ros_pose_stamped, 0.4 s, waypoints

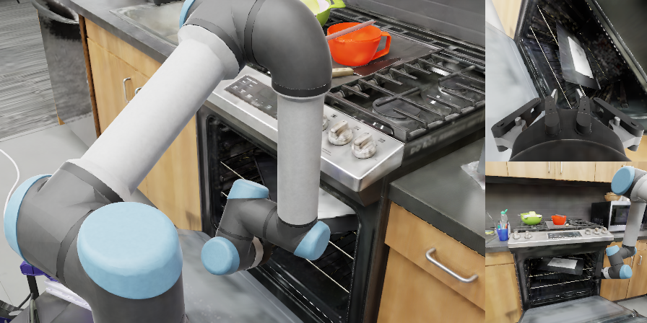R 581 38 -234, 86 -9 -51, 32 -68 66, 41. Camera -404 -338 649, 77 36 -52, 43 -90 0
pose: {position: {x: 0.5805, y: 0.0384, z: -0.2341}, orientation: {x: 0.806, y: 0.325, z: 0.437, w: 0.231}}
gripper: {position: 0.0410}

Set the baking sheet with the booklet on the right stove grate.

pose: {position: {x: 0.6257, y: 0.0240, z: -0.2573}, orientation: {x: 0.659, y: 0.440, z: 0.513, w: 0.330}}
gripper: {position: 0.0409}
